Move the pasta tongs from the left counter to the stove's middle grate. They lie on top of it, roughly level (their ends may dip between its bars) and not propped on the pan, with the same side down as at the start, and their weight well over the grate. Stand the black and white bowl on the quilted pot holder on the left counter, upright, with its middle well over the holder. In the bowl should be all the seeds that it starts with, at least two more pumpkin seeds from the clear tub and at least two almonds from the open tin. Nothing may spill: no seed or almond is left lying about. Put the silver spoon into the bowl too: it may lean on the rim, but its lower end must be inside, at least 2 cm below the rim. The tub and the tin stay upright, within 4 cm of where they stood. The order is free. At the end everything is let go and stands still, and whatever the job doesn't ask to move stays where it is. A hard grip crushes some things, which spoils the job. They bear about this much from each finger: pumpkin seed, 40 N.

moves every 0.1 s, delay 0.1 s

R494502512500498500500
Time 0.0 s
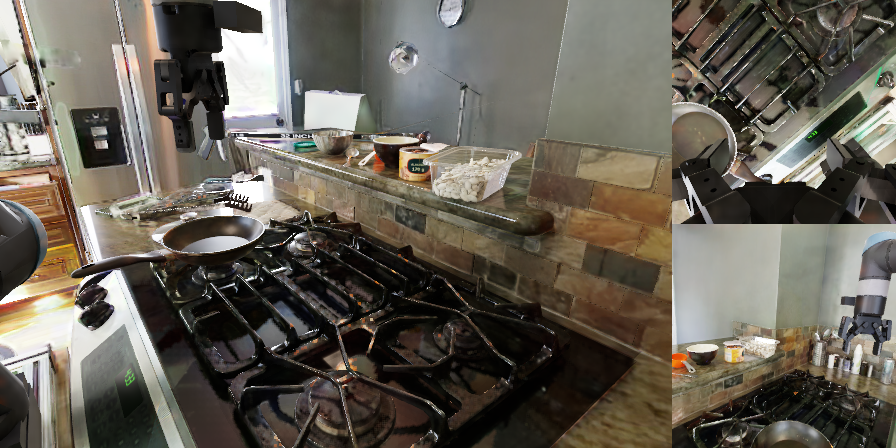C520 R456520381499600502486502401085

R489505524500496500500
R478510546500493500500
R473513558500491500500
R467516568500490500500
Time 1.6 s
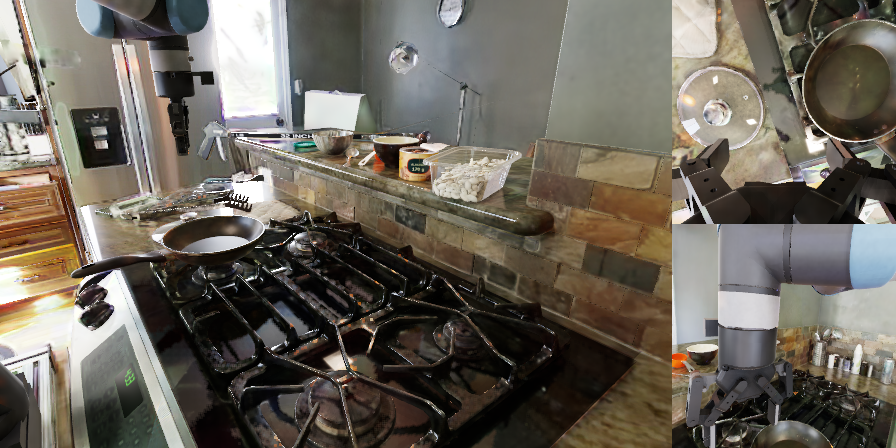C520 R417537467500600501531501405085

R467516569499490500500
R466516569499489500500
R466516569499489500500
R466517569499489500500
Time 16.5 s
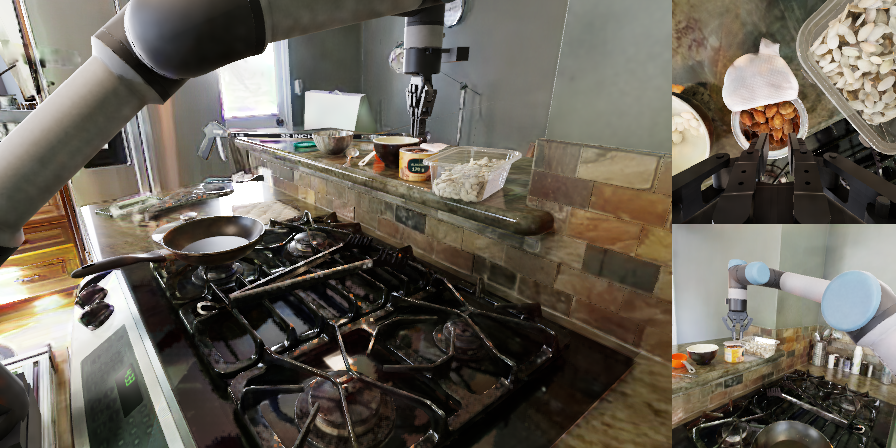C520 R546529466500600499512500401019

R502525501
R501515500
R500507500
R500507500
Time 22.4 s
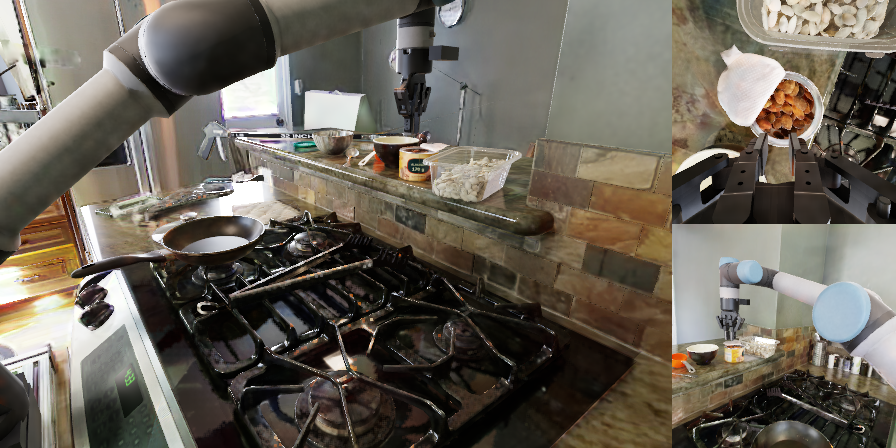C520 R543527472501600499438500422020

R501497493501504501500
R500496498
R500496499
R501496499
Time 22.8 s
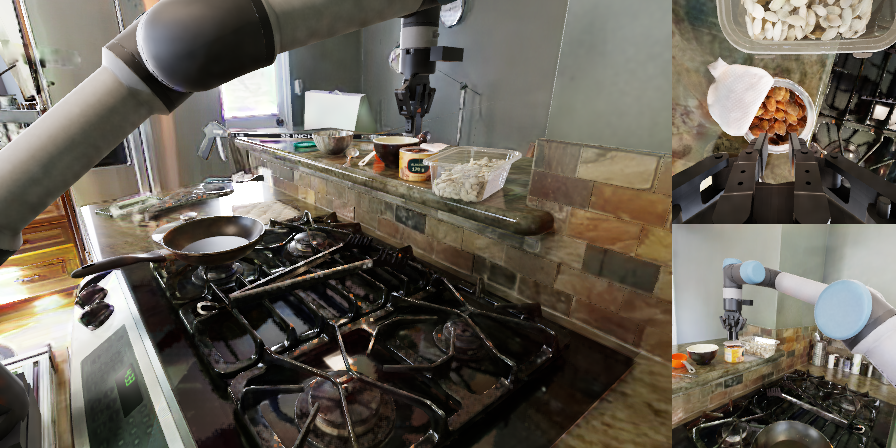C520 R544527470499600500433499425020

R501498499
R500498499
hold
hold
hold
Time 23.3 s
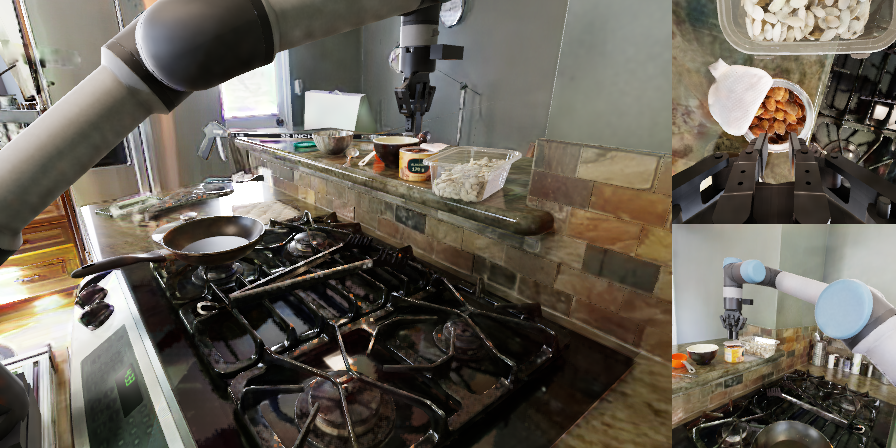C520 R544526470499600500433499425020

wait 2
R502507499500494500500
R503514498500488500500
R504523497500487500500
R503527498500491500500
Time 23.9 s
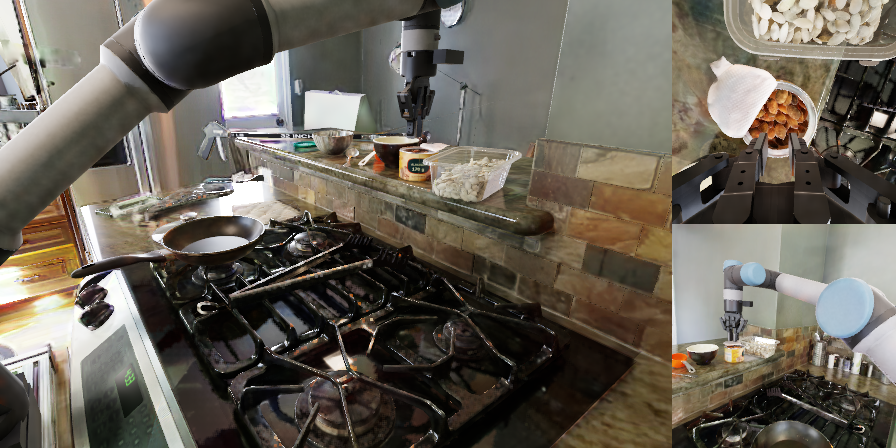C520 R544530470499600500440499420020

R501524498500496500500
R500518499
R500512499
R501511500
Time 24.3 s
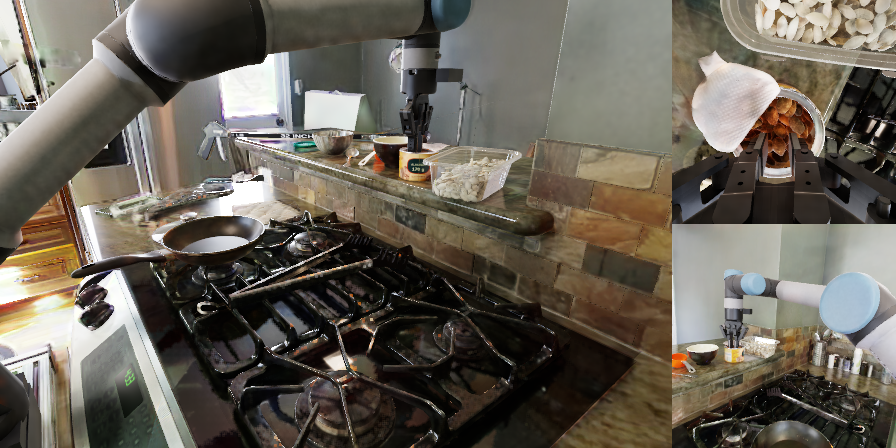C520 R545538469499600500445499417020

R500507500
R500505500
R499504499499500500480
R500504499499500500480
